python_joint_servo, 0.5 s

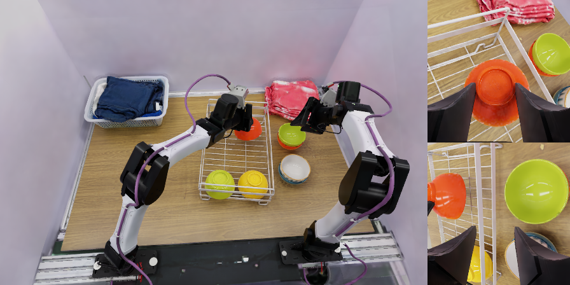R joints -17 96 80 -38 -31 12, 407 -326 183, 62 35 -70, -12 -84 -53, 49. L joints -43 126 102 0 -1 -18, 457 -133 168, 67 -62 -40, -56 -78 27, 52. Camera -134 25 896, 56 -3 -83, -6 -100 0
right.servo_j([-0.288, 1.671, 1.389, -0.671, -0.536, 0.202])
right.gripper.move(0.049)
left.servo_j([-0.754, 2.197, 1.781, 0.006, -0.010, -0.306])
left.gripper.move(0.052)

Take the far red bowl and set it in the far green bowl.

right.servo_j([-0.249, 1.608, 1.286, -0.579, -0.692, 0.383])
right.gripper.move(0.050)
left.servo_j([-0.735, 2.004, 1.552, 0.221, -0.006, -0.543])
left.gripper.move(0.010)
